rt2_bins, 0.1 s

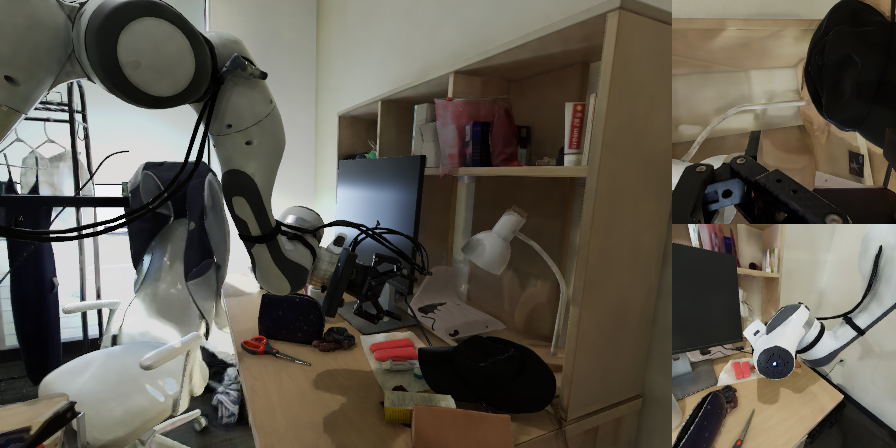R 756 16 196, 76 -57 -32, -25 19 -95, 88. Camera 229 -493 460, 54 83 -14, 84 -54 2

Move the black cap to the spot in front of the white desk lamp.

0 128 128 128 128 128 128 0
